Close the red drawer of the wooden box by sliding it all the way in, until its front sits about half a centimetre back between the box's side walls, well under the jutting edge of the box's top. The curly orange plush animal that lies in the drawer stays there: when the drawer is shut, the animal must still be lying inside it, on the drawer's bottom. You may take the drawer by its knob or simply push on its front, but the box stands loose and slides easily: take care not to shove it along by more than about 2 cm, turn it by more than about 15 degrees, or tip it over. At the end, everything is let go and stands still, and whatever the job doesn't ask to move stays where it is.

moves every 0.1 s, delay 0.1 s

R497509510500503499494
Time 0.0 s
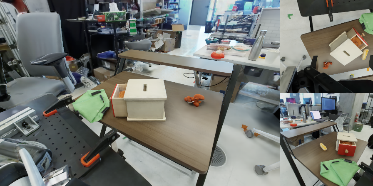C532 R473483307517597516432499574089e359415234

R494517520500506499495
R491526531501508498489
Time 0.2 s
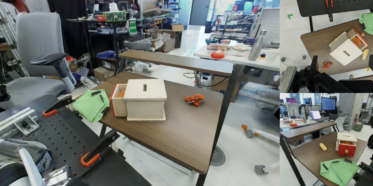C532 R472484307517597516433499574085e359415234

R489532538501510498495
R489534540501510498494
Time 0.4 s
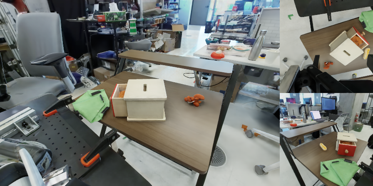C532 R470489313519597515437500577079e359415235

R493526530501508499500
R494526530501508499494
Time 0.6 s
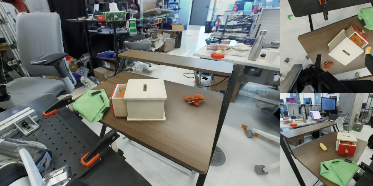C532 R469492316521597514439501580077e359414236

R494527532502509499494
R492531537502511498500
